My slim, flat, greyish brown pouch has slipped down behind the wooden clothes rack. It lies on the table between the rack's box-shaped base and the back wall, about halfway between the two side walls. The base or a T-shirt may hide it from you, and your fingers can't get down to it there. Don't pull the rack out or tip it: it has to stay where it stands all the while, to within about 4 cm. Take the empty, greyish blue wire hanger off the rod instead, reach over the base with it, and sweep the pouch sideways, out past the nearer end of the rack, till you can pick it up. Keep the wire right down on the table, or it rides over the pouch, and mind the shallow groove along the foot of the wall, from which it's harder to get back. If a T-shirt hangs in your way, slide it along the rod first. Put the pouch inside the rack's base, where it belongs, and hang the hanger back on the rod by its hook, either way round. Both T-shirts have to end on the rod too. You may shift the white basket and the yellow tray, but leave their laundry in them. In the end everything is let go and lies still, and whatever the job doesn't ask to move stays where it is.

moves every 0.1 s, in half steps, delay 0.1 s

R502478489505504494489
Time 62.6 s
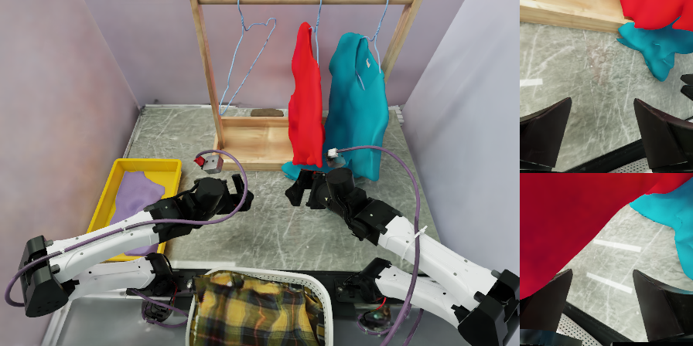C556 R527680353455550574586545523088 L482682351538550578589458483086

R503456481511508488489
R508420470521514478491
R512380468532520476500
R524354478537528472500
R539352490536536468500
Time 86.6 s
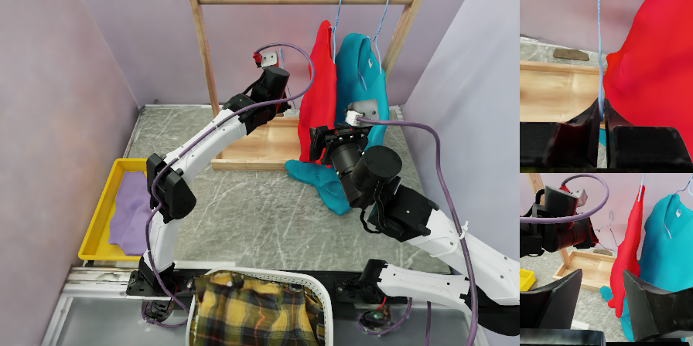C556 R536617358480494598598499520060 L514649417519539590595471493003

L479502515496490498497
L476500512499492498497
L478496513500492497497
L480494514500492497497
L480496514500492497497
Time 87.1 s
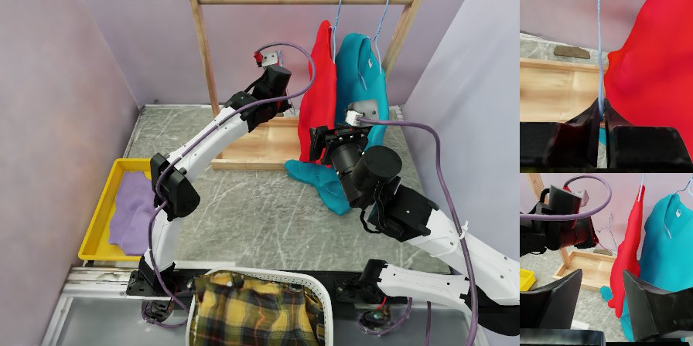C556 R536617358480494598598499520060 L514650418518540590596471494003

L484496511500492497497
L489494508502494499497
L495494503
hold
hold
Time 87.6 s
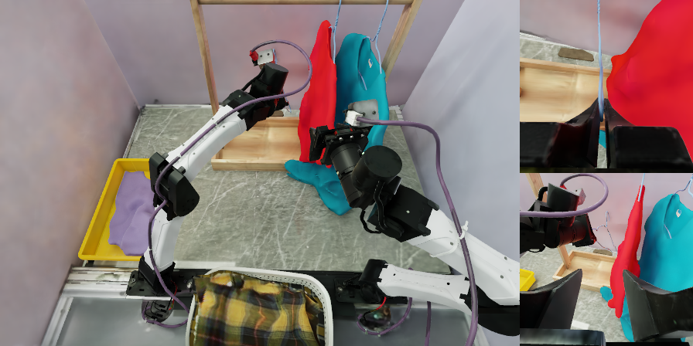C556 R536617358480494598598499520060 L511649419515540591595470498003

L503504498
L503506498
L503506498
L503504498
L503504498
L503504498
L503504498
L502504499
L503504498
L502504499
L502504499
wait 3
L504512499497504502497
L507522500493506505497
L510534500492508506497
L516540501490510507497
L516534501492512506497
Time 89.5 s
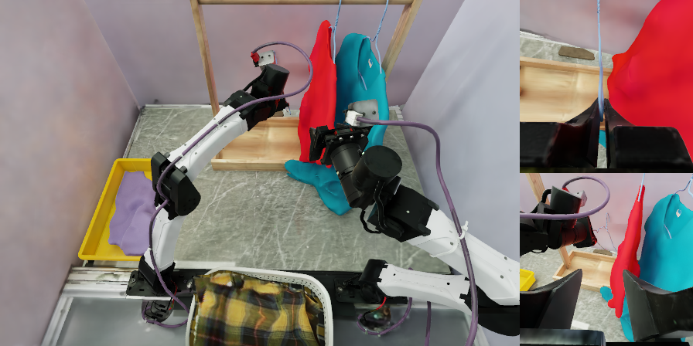C556 R536617358480494598598499520060 L512653420515542589596472498003

L511528502492510506497
L500522500493508505497
L490522502493506505497
L471520501492504506497
L454520498493500507497
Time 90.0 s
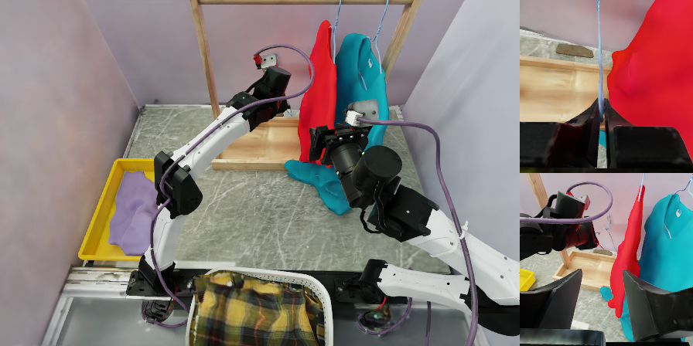C556 R536617358480494598598499520060 L513655421516543589596471497003

L436514496490500510497
L423506490489500512497
L417496492487500516497
L414494492487502519497
L418492491485504520497
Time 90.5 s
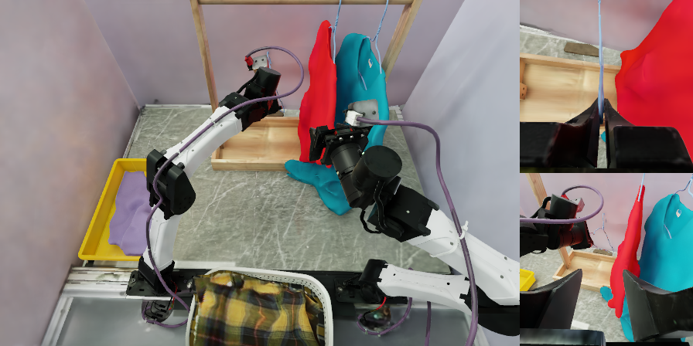C556 R536617358480494598598499520060 L505657422514545588596473499003

L417492489486504522497
L412488488484504523497
L410486487486502525497
L406486487487502524497
L407486489490500521497
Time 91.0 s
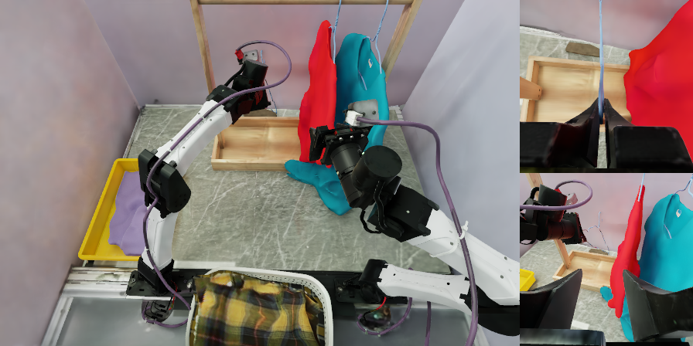C556 R536617358480494598598499520060 L498655423514549586597477497003

L417488489492498520497
L423490488494496519497
L432492486496496515497
L435492487496496515497
L435490487498496514497
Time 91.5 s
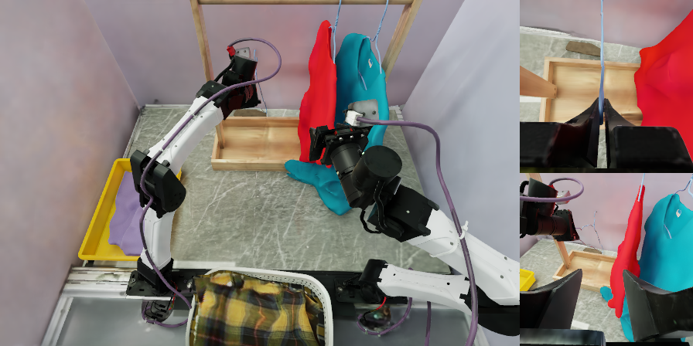C556 R536617358480494598598499520060 L490654423512551585598482498003

L440490488496498512497
L445490484496498512497
L445490484497498509497
L450490484497498509497
L457490484497498509497
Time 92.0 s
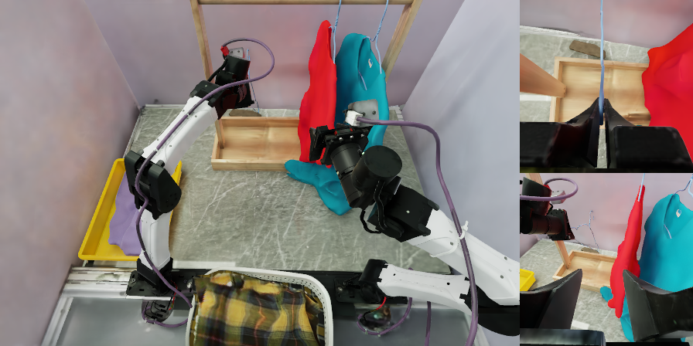C556 R536617358480494598598499520060 L485654423509552585599484499003

L464490486497498509497
L470490485497498507497
L470488485497498507497
L470490485497498507497
L471490486497498507497
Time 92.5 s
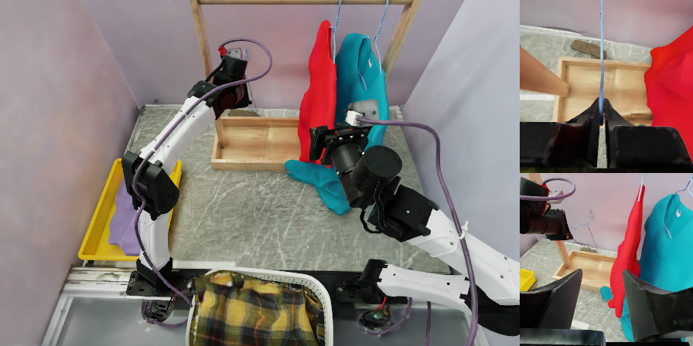C556 R536617358480494598598499520060 L483654423509553585599485499003

L476492490
L487494495
hold
hold
L504500502
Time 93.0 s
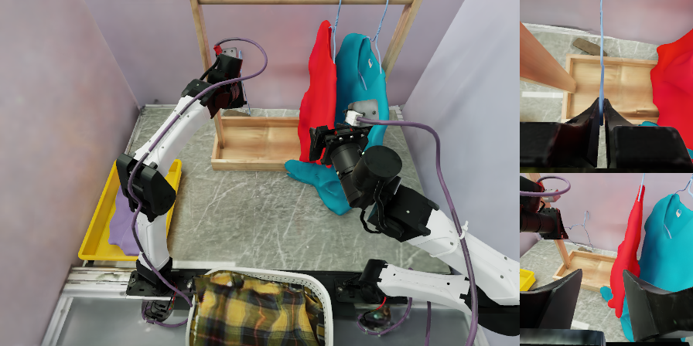C556 R536617358480494598598499520060 L480653421507554584599488500003

L504498502
L504498502
L504498502
L504498502
L502498503
L504498502
L504498502
L504498502
L504500502
L506500501
L506500501
L506500501
L504500502
L504498502
L506496498507502500497
L508492494513502501497
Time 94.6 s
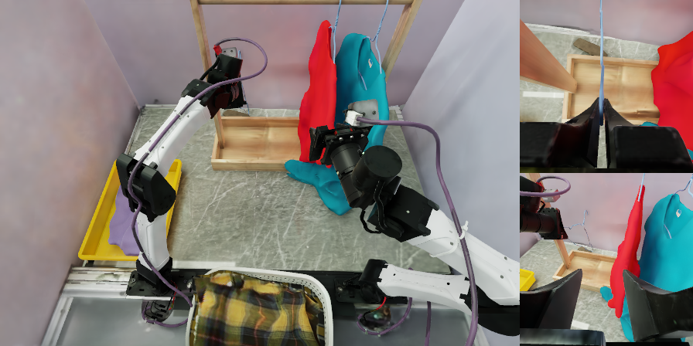C556 R536617358480494598598499520060 L480653421506554584599488501003

L505494494521502502497
L504488492528504505497
L501490504536504506497
L497490519545504508497
L495484531549502507497
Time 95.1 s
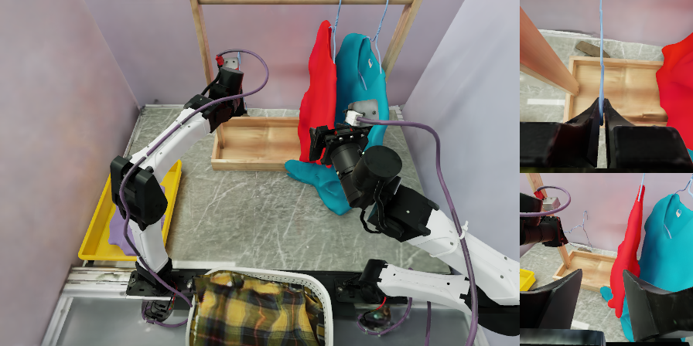C556 R536617358480494598598499520060 L478659420503545589600494499003

L498474533553502502497
L505458528553504499497
L509444523554504494497
L511430516553504492497
L513424515554504489497
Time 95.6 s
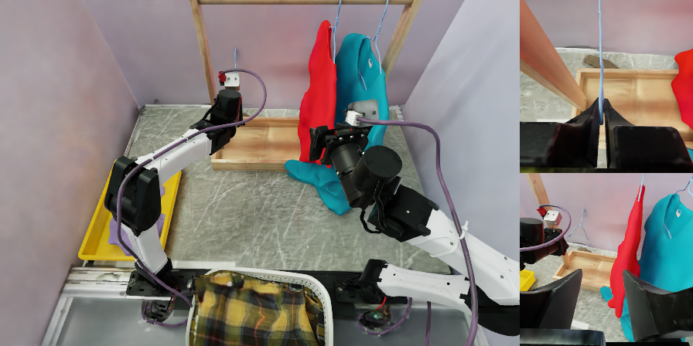C556 R536617358480494598598499520060 L477666422501529596600501498003

L510422515548502488497
L509426513542502487497
L511426509534502489497
L509428506526500489497
L508424501516494491497
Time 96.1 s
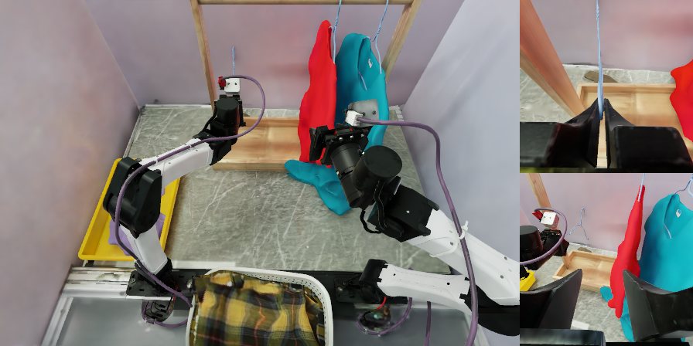C556 R536617358480494598598499520060 L477662424500514599600500500003

L509422499505490494497
L508412494498482497497
L507414493491476497497
L501442492482470498497
L497476492474468501497
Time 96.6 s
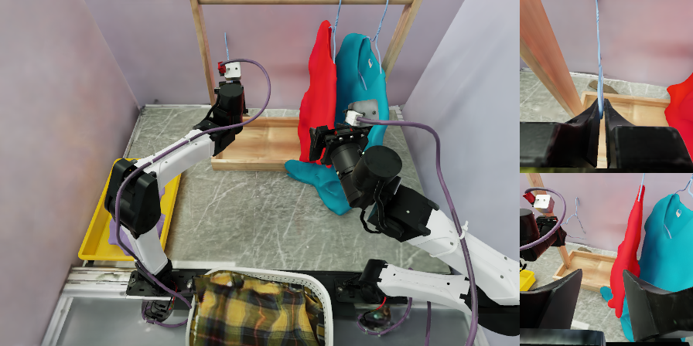C556 R536617358480494598598499520060 L477644423489511599599496511003

L493520497469468505497
L492544496467470508497
L491548494469474507497
L493538493475476506497
L495526493482484503497
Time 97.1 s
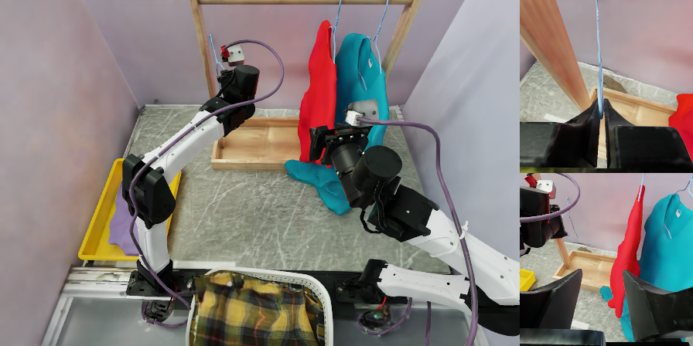C556 R536617358480494598598499520060 L476644424471524593595501530003

L497522492490490502497
L501520494491496501497
L505516497494500502497
L509514499
L511510502
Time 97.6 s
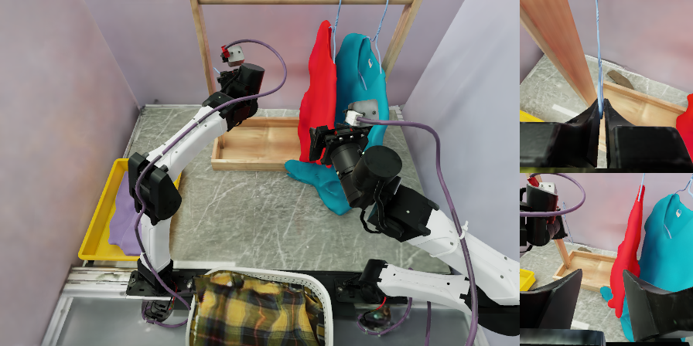C556 R536617358480494598598499520060 L474646422466527590594504534003

L511508502
L509506503
L504502502
hold
L501496502
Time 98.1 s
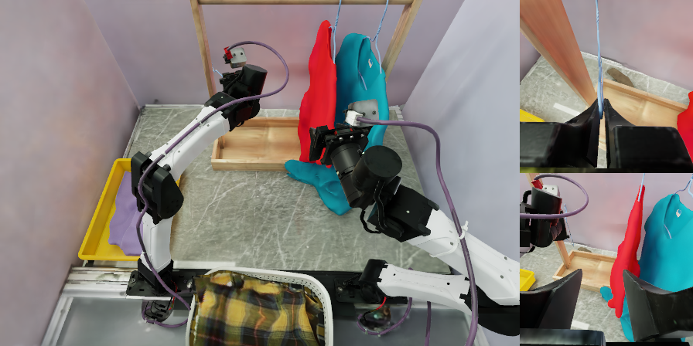C556 R536617358480494598598499520060 L476647422466528590594505534003

L501496502
hold
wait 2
L500514500489504498497
L497530500476508497497
L493534505471510496497
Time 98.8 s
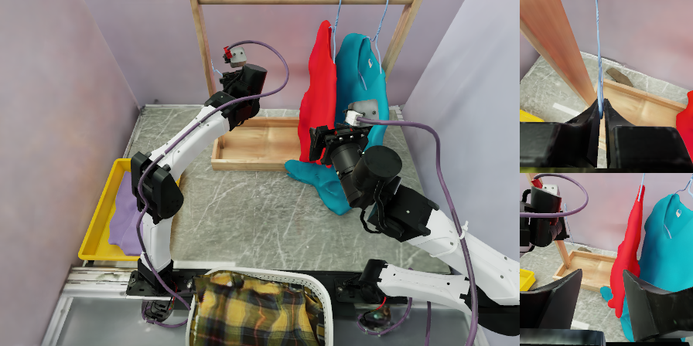C556 R536617358480494598598499520060 L477647422468530590595504532003

L488542511469510497497
L479540515473504499497
L477532519480502499497
L485520513487500499497
L490512507494498499497
